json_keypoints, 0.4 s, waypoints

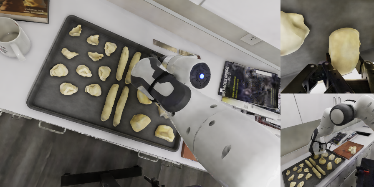R 727 -124 34, 45 -6 -89, 52 83 21, 44. Camera 449 200 724, 19 -32 -93, -7 -95 32
{"arm": {"points": [673.0, -117.6, 141.0, 709.7, -151.0, 27.1, 743.3, -97.6, 40.5]}}

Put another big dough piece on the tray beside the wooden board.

{"arm": {"points": [675.2, -119.3, 139.3, 707.8, -157.8, 23.4, 749.4, -92.8, 40.5]}}
